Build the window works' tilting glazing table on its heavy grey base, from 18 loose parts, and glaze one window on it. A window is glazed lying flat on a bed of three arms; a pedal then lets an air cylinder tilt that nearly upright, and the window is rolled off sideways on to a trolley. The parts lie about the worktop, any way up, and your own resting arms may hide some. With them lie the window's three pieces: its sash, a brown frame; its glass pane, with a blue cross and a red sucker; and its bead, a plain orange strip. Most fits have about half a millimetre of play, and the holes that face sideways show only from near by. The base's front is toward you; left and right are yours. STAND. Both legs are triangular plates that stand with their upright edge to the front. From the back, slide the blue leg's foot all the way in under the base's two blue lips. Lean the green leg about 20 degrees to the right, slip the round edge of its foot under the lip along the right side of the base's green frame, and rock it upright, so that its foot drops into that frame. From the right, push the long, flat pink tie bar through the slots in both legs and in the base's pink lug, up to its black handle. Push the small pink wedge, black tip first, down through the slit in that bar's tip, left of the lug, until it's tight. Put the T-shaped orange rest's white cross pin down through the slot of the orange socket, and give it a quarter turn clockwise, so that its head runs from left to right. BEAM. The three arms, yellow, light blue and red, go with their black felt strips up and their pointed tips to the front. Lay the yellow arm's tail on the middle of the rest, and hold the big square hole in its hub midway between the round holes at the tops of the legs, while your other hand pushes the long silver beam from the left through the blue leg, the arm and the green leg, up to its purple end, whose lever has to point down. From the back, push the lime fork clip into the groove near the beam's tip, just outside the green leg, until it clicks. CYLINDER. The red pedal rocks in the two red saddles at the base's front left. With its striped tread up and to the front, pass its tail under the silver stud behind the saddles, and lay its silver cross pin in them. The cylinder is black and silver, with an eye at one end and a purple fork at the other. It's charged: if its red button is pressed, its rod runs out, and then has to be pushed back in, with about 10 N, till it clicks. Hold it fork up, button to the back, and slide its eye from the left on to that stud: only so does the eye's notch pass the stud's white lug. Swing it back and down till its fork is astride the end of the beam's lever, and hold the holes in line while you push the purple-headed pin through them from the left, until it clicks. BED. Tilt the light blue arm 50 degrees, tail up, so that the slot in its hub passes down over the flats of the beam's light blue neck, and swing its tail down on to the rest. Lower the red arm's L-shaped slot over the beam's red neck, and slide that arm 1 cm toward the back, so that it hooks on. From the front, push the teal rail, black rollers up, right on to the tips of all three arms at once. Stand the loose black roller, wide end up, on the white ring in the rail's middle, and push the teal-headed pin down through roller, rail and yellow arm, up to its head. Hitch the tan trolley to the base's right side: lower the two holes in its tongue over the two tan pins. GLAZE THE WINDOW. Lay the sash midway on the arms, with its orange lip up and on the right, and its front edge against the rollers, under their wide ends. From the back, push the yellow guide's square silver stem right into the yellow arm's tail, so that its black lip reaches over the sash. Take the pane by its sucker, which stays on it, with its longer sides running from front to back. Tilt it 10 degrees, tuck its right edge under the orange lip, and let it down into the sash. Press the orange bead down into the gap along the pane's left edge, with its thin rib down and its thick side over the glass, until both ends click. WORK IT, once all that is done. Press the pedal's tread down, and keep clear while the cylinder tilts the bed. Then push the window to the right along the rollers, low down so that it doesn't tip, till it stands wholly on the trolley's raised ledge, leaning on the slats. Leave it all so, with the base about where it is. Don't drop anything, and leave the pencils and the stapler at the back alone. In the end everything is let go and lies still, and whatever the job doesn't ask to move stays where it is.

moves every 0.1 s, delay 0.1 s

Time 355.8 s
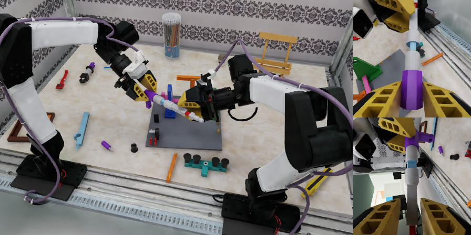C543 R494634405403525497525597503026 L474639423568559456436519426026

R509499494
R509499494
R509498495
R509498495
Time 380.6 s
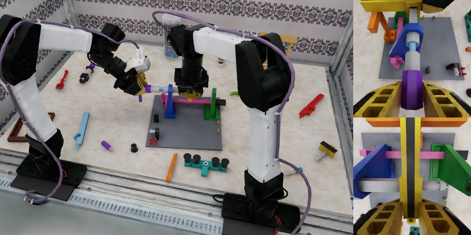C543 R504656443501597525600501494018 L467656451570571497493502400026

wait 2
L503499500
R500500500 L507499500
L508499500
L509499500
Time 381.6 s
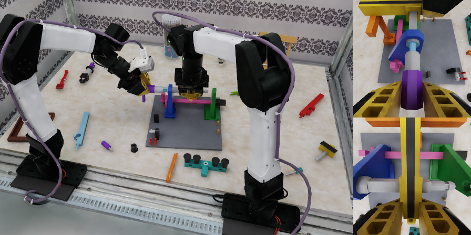C543 R504656443501597525600500494018 L470656451570571496494501400026

L507499500
L504499500
L502499500
hold
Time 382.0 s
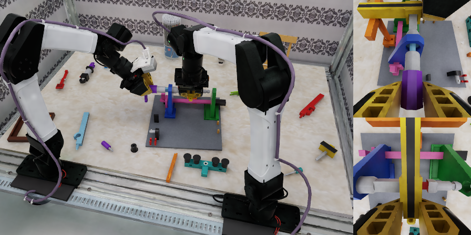C543 R504656443501597525600501494018 L472656451570571497494502400026

hold
L505499500
L508499500501501499490
R500499500501500501490 L507499500
L508499500
L509499500
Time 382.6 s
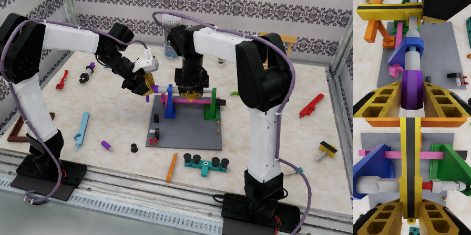C543 R504656443501597525600501494018 L473656451570571496493502400026

L510499500
L510499500
L506499500
L505499500
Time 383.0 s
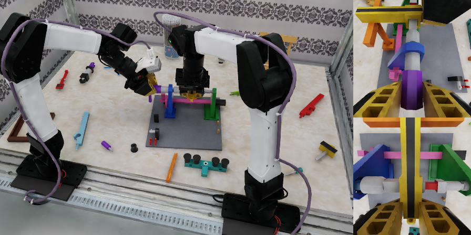C543 R504656443501597525600501493018 L475656451570571496493502400026

L503499500
L503499500
L502499500
L502499500
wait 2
R497499500 L508499500
R495499500 L513499499
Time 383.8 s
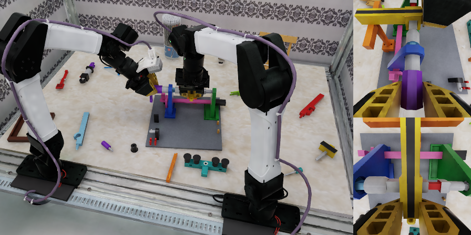C543 R504656443501597525600501493018 L476656451570571497493502400026

R495499500500499501490 L515498499
R494499500 L514498499500500498490
R495499500 L512497499
R495499500 L511497499
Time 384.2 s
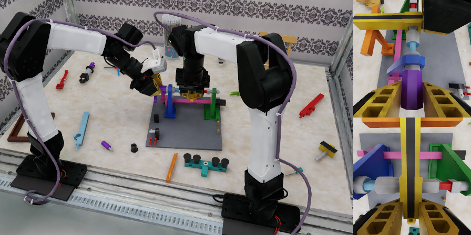C543 R505656443501597525600501493018 L480656450570571497493502400026

R495499500 L510497500501501498490
R494499500 L506497500
R493499500 L504497500
R493499500 L502498501500501499490
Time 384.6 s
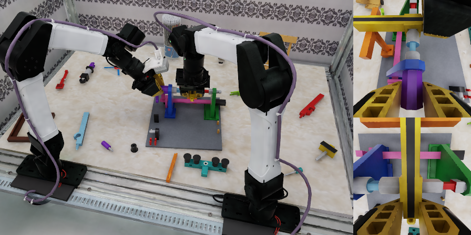C543 R505656443502597525600500493018 L481656450570571497493502400026

R494499501 L499500501500500500490
R494499501
R494499501
R494499501
R494499501
R494499501
R494499501
R494499501
R495499501
R495499501
R495499501
R495499501
R495499501
R496499501
R496499501
R496499501
R496499500
R496499501
R496499501
R496499501
R496499501
R496499501501499502525 L500500500500500500514
R496499501501499502525 L500499500500500500508
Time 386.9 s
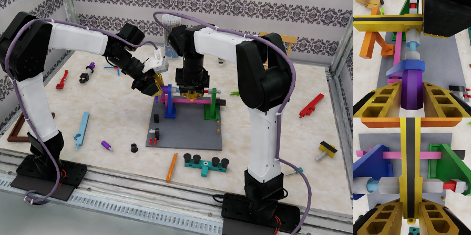C543 R504656443501597525600501493022 L481656450570571496493502400026

R498499501501499501520 L500499500500500500507
R517504500499503495500 L498503499
R525506500499505492500 L497505498
R523506499498504492500 L497505498
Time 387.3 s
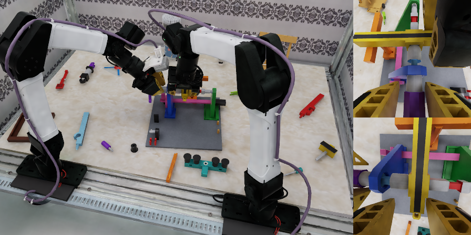C543 R497654443492596527600509498042 L481654451572570497493503400034

R521506498498504493500 L492499498
R518506496498503493500 L486494499
R514506494498502494500 L480490497498500502500
R510506492497501495500 L476485494497501502500
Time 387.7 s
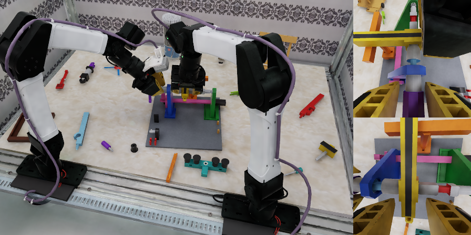C543 R501655445496596528600506495042 L481655450571571496492502400034

R510505493497501496500 L474479496
R510503495497502497500 L475474497500500501500
R508503495497501498500 L476475497500498501500
R506502495498501498500 L476478498499497501500
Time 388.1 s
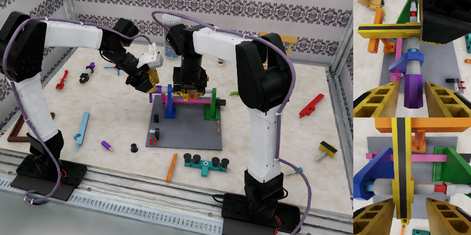C543 R503656444499596528600503494042 L475650451570571496492501400034

R505502495 L472482501498493503500
R504502495 L468483505497489505500
R503494494 L460482509497483507500
R502486491 L453481512496478509500
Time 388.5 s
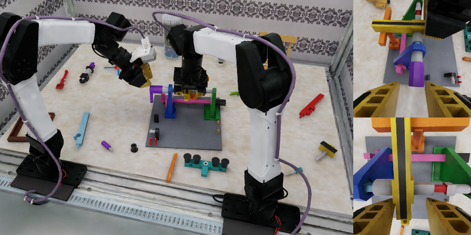C543 R503656444499596527600502494042 L469647454569572499500499400034

R502486492 L461485508496481508500
R501478491499500499500 L458486505495479509500
R501470490499500500500 L454488503494478510500
R500472492 L459490502494480509500
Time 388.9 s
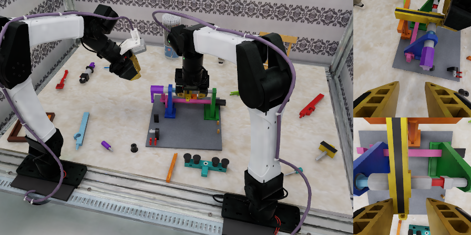C543 R505654441503597523600499494042 L459643458564576509517497402034

R499468495 L456486502495479508500
R497467497501501501500 L453485499495478508500
R496472498 L460488498495481507500
R499470507502506503500 L459486496496480507500
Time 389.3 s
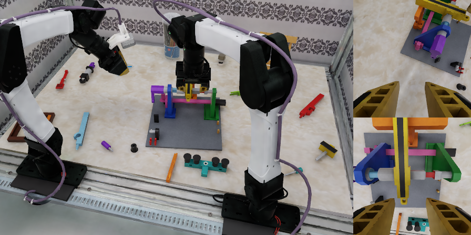C543 R505646441502597525600499493042 L449640460558580517535495407034

R502468515503510504500 L458487494495480508500
R501470517503511504500 L460489494495481507500
R507482522502517504500 L456486492496479508500
R513496523499522504500 L452486489495477508500
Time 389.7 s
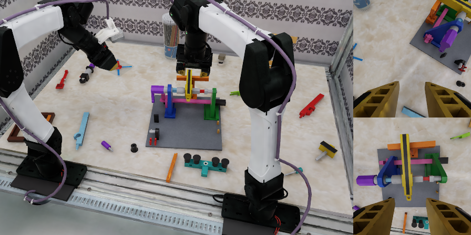C543 R506635446500595531599504486042 L440637461551583523549494413034

R519502527500526504500 L446484486495474509500
R521503530501528505500 L444483483494472509500
R522505529502528505500 L447485479494472508500
R521507530503528506500 L448486477494473508500
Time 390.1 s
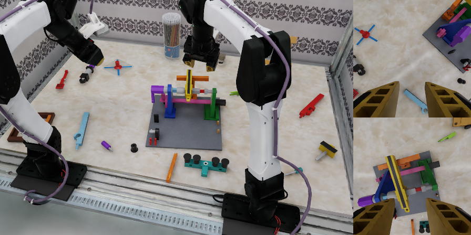C543 R514635454505595531592508461042 L427632460540586532568495427034

R522512530503528506500 L453488476495475507500
R522513532504527506500 L457488476495477507500
R523516534506527506500 L463490477496480506500
R523516537508527506500 L467491478496482506500
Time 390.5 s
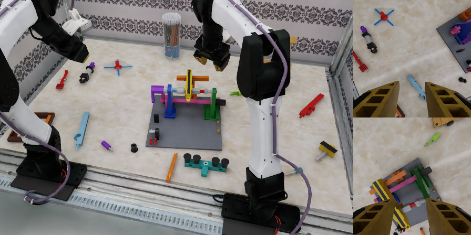C543 R523639460510596527578509438042 L416628456530588537582496443034

R524519538509527506500 L472493479496484505500
R525524537508527506500 L475494480497486505500
R526529535508527506500 L478495481497487505500
R527533533507526506500 L480495481497489504500
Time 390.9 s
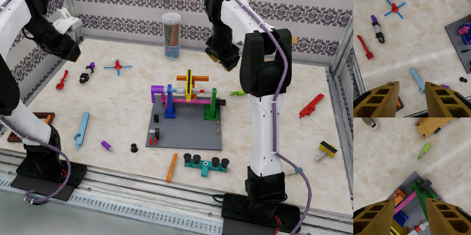C543 R532643467513594530562516423042 L411627454525589538587497451034

R518527526506519505500 L484496484498491504500
R518529526507518504500 L484496485498491504500
R519531525507518504500 L485496485498492504500
R516529523506516504500 L486496485498492504500
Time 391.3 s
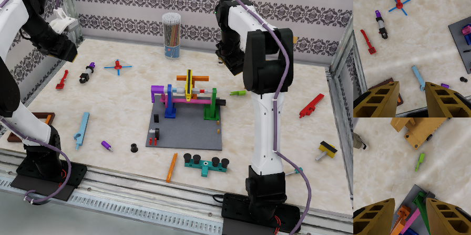C543 R540651472517594530543521412042 L409626453522590538589497455034

R520534521505516503500 L487496486499493503500
R520536519505515503500 L489496487499494503500
R514531516505512502500 L489497488499494503500
R512531515504511502500 L490497488499495503500
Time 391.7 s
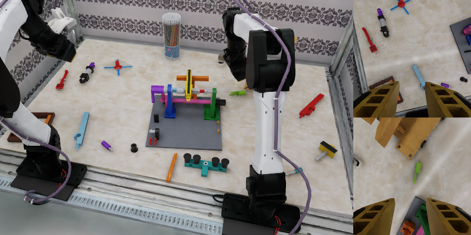C543 R548659474519594529530522407042 L409626452521590538590497457034

R509529514504509502500 L490497488499495503500
R507526512504508502500 L491498490499496503500
R506527510503507502500 L494499493499497502500
R505525510503506501500 L497500497
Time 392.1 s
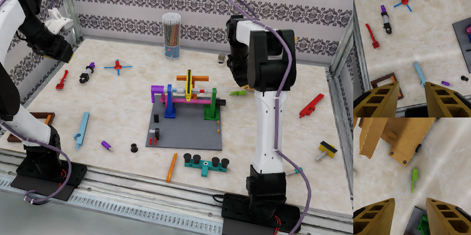C543 R551664474520594529524524406042 L406625449518590539592499460034

R503524510502505501500
R503523509502504501500
R502522508502504501500
R502521507502503501500
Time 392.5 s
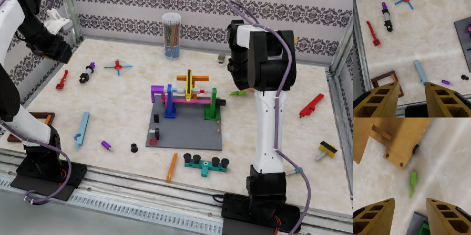C543 R551668474521594528522524405042 L406625449517591538592499461034

R501518507502503501500
R501518507502503501500
R501518507501503501500
R501518507
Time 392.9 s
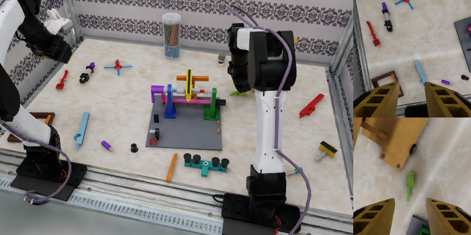C543 R552671474521594529521524405042 L406625449517591538592499461034

R500516507
R500514507
R500513506
R500513506
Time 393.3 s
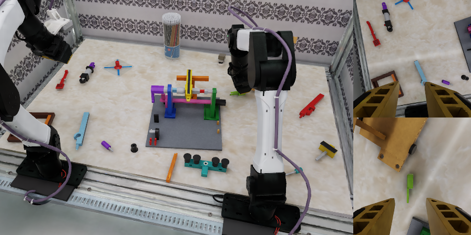C543 R552671474521594528521524405042 L406625449517591538592499461034

R500513506
R500512505
R500507503
R500501502
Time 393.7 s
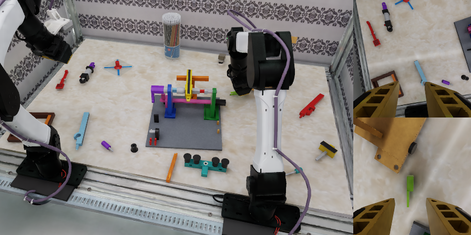C543 R552675475521594528519524405042 L406625449517591538592499461034

R500498502
hold
hold
hold
R501503502501500500481
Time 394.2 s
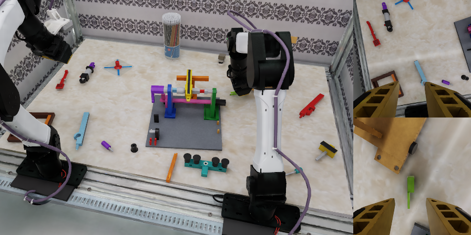C543 R552675476521594529518525405042 L406625449517591538592499461034

R502507503502500499481
R503510505503501499491
R504512505503501499500
R504511506503501499500
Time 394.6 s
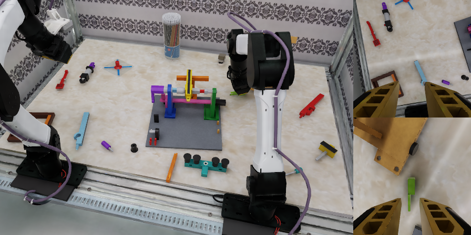C543 R552677477521593530518527405024 L406625449517591538592499461034

R504511505
R503511504
R502510503
R502510503
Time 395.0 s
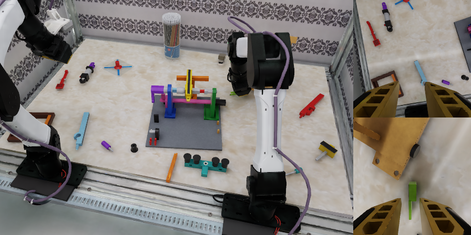C543 R553679478522592532517529406024 L406625449517591538592499461034

R502510502
R502510502
R503510502
R502508501
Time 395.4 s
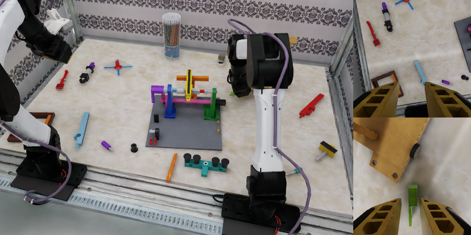C543 R554682479522592532517529406024 L406625449517591538592499461034

R501506500
R500504500
R500503499
R500503499
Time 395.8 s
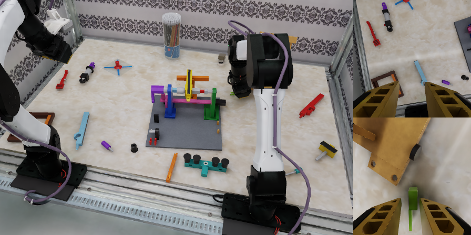C543 R554682479522592533517529406024 L406625449517591538592499461034

R500503499
R500503499
R500503499
R500502499
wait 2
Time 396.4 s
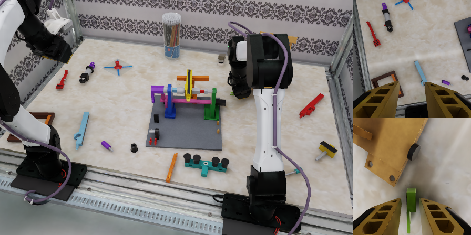C543 R554683479522592532517529406024 L406625449517591538592500461034

hold
R500499500499500500476
R500500500499500500476
R500500500499500500489
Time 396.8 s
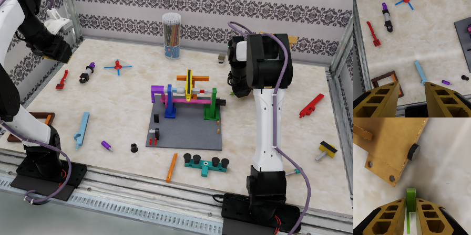C543 R554683479522592532517529406011 L406625449517591539592500461034

R500499500499500500490
R500499500499500500490
hold
hold
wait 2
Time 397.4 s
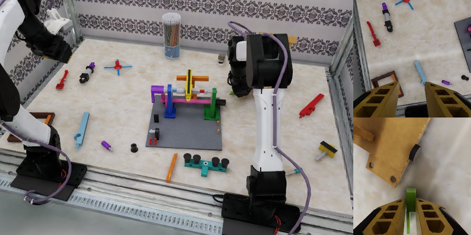C543 R554683480523592532517529406011 L406625449517591539592500461034

hold
hold
R499489499 L506503504501504499466
R499479499 L512506508501508498466
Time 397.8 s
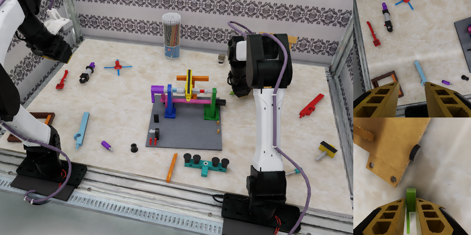C543 R554683479523592532517528406011 L406625449517591539592500461023

R499473500 L524510516503515496488
R499470499 L534515521504522494500
R499474498 L531514515503519494500
R497476498501497500490 L534516513503521493500
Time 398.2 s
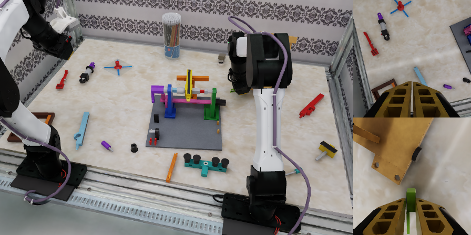C543 R554680479523593529517525405011 L411627455524589539586499449000

R494475499502494499490 L539516513504523492500
R494475502503494500490 L535514509503520493500
R491473501503490499490 L538517509503521493500
R488470501502485499490 L541518508504523492500
